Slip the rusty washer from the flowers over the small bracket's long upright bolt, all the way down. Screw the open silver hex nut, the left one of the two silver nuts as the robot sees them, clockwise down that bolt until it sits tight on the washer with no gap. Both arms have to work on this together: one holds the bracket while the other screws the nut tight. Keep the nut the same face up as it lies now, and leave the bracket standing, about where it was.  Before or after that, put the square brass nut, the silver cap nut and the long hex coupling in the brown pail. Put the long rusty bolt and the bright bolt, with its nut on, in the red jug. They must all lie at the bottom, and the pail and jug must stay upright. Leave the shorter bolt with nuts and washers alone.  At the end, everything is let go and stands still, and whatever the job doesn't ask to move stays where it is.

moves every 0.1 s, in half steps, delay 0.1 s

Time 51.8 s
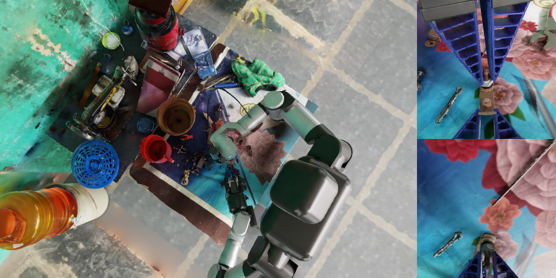C583 R523870272507599488589500546012e567789321 L524872266484537592599500517015e514809149

R500500500500548500490
R500500500500544500490
R500500500498542501490
R500500500498538501490e528522503
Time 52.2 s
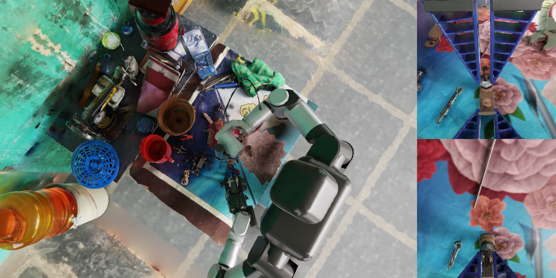C583 R523871272502599486599500511012e572791324 L524872266484537592599500517015e514809149

R500500500500536500490e526522500
R500500500500520500490
hold
hold
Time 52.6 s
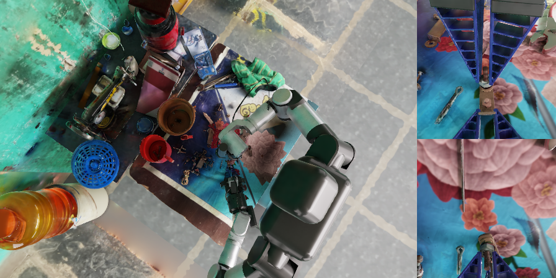C583 R523871272499599486600500491012e576794324 L524872266485537592599500516015e514809149

hold
R500500500500518500490
R500500500500536500490
R500500500500552500490
R500500500500562500490
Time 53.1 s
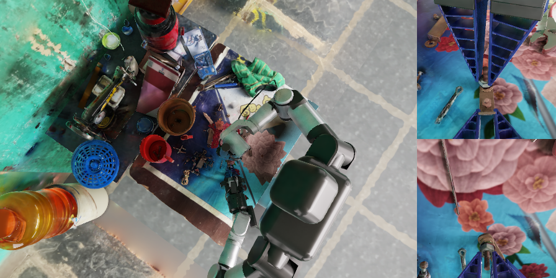C583 R523871272496599487596500472012e578795324 L524872266484537592599500516015e514809149

R500500500500556503490
R500500500500552503490
R500500500500546500490e520530484
R500500500500540500490e516528482
